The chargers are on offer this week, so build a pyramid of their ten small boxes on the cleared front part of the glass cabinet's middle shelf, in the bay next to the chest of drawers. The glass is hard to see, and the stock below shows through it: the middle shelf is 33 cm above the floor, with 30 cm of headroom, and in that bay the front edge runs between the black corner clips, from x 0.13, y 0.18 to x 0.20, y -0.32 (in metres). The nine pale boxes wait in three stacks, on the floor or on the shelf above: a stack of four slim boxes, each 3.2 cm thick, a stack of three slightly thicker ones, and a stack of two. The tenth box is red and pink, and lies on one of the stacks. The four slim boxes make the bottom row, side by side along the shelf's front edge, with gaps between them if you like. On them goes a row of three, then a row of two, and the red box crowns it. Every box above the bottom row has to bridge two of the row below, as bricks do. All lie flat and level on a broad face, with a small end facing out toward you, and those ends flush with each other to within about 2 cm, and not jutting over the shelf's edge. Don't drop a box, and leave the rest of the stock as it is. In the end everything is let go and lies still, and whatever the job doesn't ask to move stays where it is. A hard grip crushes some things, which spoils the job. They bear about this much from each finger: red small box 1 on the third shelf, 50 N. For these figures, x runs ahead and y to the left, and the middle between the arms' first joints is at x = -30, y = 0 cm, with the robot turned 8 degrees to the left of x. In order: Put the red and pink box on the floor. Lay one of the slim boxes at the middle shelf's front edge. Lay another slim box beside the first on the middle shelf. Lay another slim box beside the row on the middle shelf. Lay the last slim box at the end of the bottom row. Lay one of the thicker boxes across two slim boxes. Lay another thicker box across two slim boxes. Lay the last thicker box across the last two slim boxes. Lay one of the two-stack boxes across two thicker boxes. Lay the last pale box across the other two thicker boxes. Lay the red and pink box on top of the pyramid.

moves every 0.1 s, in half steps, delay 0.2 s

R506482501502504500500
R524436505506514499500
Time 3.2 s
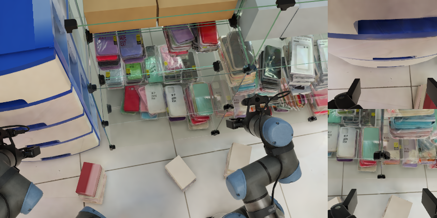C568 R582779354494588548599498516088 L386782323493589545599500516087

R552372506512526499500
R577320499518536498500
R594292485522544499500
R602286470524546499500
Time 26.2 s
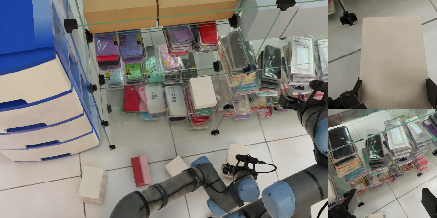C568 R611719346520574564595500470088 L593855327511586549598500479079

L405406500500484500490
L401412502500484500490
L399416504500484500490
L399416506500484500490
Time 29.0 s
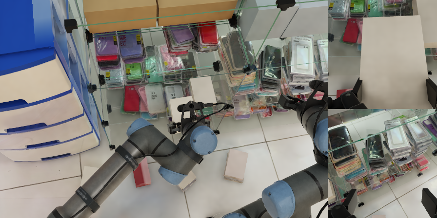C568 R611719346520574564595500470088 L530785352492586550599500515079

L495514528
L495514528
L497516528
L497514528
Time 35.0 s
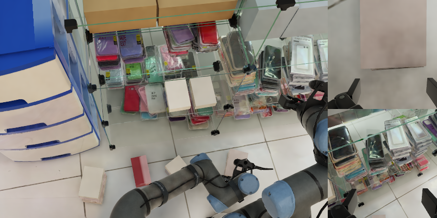C568 R611719346520574564595500470088 L592871312506598521596500472087

L507508527513500496500
L508504529512500497500
L508502529513500496500
L508502529513500496500
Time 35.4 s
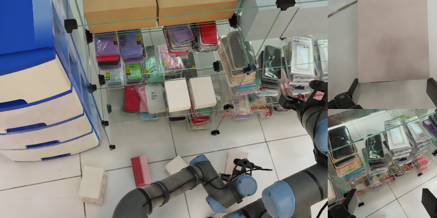C568 R611719346520574564595500470088 L593874316508596527596500472087

L508500529515500496500
L506502529514500498500
L507502525512500497500
L507500523510500497500
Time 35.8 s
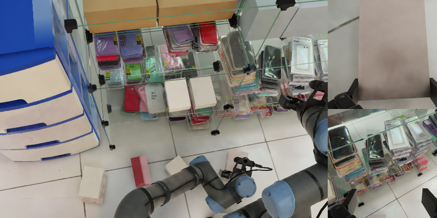C568 R611719346520574564595500470088 L595874321511593535596500472087

L504500515506500499483
L503500508502500498483
L502496502500500498483
L500496502500500500489
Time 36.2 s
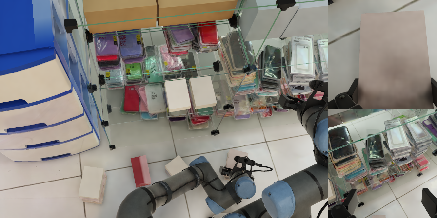C568 R611719346520574564595500470088 L596874325512591541596500472084

L494484499500500500490
L490470499500500500490
L474446497500500500490
L462430497
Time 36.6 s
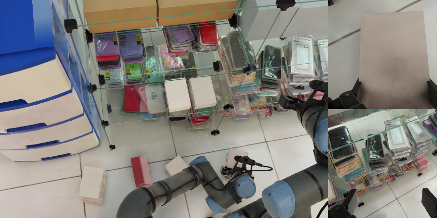C568 R611719346520574564595500470088 L595873325512591540596500472080

L434414498500494500490
L420408498500490498490
L402408496500486498490
L400412496502486498490
